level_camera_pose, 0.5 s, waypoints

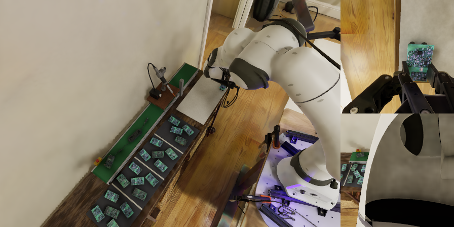R 336 963 782, 10 99 14, -83 0 56, 31. Camera 993, 0 86 51, 100 0 0
R584741445510599514417500556031

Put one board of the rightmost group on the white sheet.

R584740445510598514417501556051
